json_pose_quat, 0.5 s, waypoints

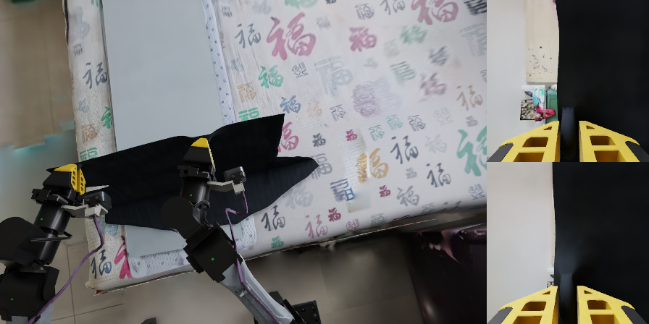R 491 -147 502, 94 -33 -10, -12 -3 -99, 9. L 492 134 493, 90 -34 -26, -30 -5 -95, 9. Camera 285 -187 1200, 21 -5 -98, -20 -98 1
{"right": {"position": [0.491, -0.147, 0.502], "rotation": [0.369, -0.450, 0.591, -0.559], "gripper": 0.009}, "left": {"position": [0.492, 0.134, 0.493], "rotation": [0.306, -0.500, 0.618, -0.524], "gripper": 0.009}}

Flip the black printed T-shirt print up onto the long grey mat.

{"right": {"position": [0.473, -0.151, 0.513], "rotation": [0.379, -0.436, 0.593, -0.561], "gripper": 0.000}, "left": {"position": [0.472, 0.129, 0.517], "rotation": [0.331, -0.456, 0.621, -0.544], "gripper": 0.000}}
